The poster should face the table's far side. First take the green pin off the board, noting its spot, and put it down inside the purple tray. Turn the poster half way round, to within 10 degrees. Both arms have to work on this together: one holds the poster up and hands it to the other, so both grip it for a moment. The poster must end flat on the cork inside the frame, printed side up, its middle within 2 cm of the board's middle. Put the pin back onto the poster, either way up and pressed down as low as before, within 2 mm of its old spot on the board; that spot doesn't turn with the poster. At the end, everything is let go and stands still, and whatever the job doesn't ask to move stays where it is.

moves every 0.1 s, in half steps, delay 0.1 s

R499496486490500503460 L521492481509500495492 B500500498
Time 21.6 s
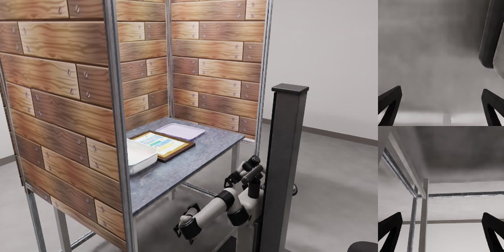C520 R567756668454581535437498422089e661751644 L496804589499600501578501437089e504716511

R499492473478500505460 L544486459517500492491
R500490472477500506460 L551484442517496489494
R500490474477502506472 L544484439518496491500
R499490470475502504488 L548482441520496489500
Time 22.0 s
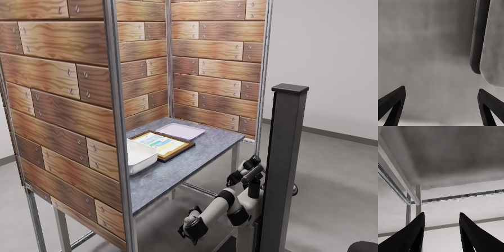C520 R567755661450584522438483423029e662751644 L506802581508599515577504436080e515707501

R500490472475502504500 L538474449519496492500
R500490472477500506500e499512496 L532466454519496495500
R500490472475500507500e501516494 L538464452521496494500
R500490472477502506500 L532462454522496495500
